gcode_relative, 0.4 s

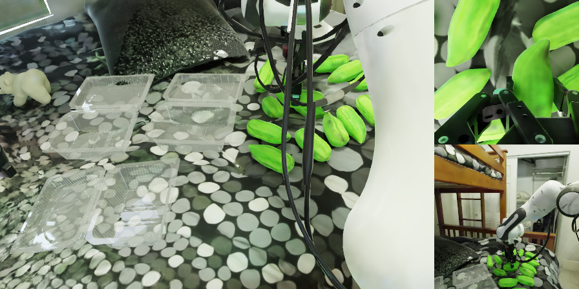R 633 147 78, -15 1 -99, 99 -6 -15, 45. Camera -250 176 724, 72 16 -67, 13 -99 -10

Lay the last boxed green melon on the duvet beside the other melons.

G91 G1 X0.1 Y-0.1 Z-1.7 A0.0 B0.0 C0.0 S4.3
